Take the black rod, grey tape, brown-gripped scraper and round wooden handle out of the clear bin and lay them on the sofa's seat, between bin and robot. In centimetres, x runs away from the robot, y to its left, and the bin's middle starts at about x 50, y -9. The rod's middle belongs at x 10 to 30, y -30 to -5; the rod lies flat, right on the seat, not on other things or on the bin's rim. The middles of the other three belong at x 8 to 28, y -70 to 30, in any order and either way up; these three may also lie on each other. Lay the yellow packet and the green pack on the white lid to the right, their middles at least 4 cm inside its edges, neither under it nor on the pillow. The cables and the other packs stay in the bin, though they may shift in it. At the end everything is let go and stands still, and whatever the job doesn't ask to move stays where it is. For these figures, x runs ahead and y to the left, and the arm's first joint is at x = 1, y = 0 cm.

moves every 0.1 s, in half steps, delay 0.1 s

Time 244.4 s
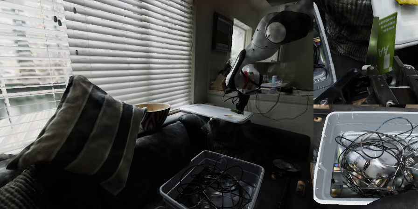C512 R646576513510595530577474558030e621461391

R521514566498494502490
R519514570498494504490
R519512574498494506490
R522510584500494506490
R517508567500496506490
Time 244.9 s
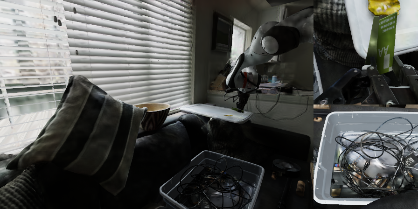C512 R653576526510595531577473558030e625468401

R519510572500496506490
R519510576498494506490
R522508588500494506490
R517508571500494506490
R521512576500494506490
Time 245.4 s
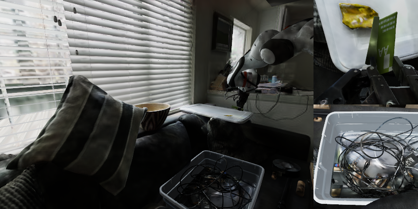C512 R660576540508594532577473559030e631478410

R520518580500494506490
R518518584500494506490
R516532585500496504490
R510544579
R501546566
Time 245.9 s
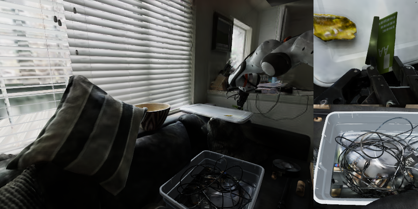C512 R667579552507595532576474560030e639490417

R494550554
R491546545
R489538537
R490532531
R490522525
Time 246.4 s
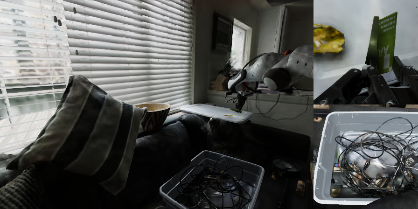C512 R667587558507595532575474560030e645503421

R491518519
R491516513
R491516509
R489518507
R490516505
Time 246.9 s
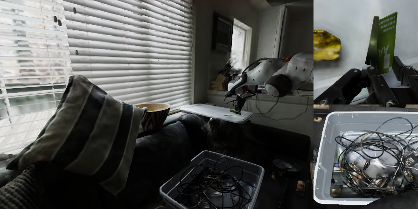C512 R668591560507594532575474561030e648510423

R492510505
R492504503
R492500503
R492498501
R492498501500500506520
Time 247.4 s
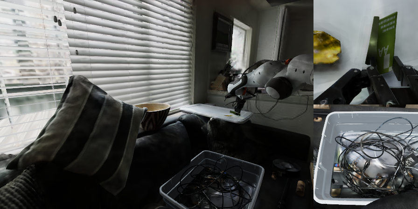C512 R667593561507594532575474561030e649512423

R492498501500500506520
R494498502500500504520
R496498500500500502514
R496500500500500502505
hold
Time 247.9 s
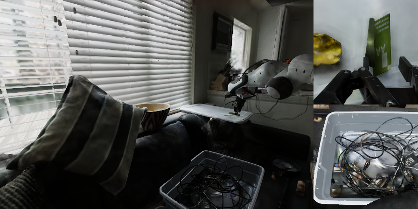C512 R667592561505594532575475561050e650512423

hold
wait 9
R501466488
R498432476
R501400460
R502378446
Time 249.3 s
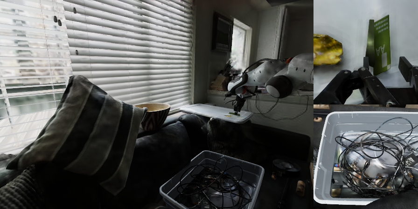C512 R666589561505594533576476560050e649509422

R503372432
R506378420
R505420430
R504458442
R503488456
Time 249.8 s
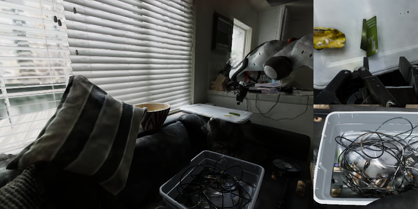C512 R666567554504594533577476560050e642489418

R504504466
R506504476
R505504480
R509506481
R513510483
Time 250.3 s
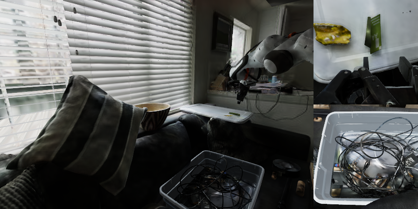C512 R665567552504594533575475561050e640485415

R513510489
R510508495
R504504500
R500500504
R500498506
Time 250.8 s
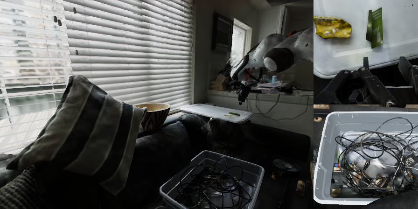C512 R667568550505595532576476561050e639483415

R500498506
R500498506
R500498506
R500498506
R500498506
R500500504
hold
R500504502
R502504502
R502504502
R502504502
R500504502
R500504502
R500504502
hold
